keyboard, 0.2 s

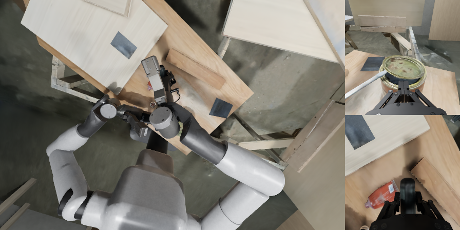R -42 611 -68, -7 91 41, 93 -8 35, 28. L -6 606 -279, 93 15 -33, -34 1 -94, 0. Camera 734, -1 93 -36, 100 1 0

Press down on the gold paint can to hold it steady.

R> d2 r12 s4 x28
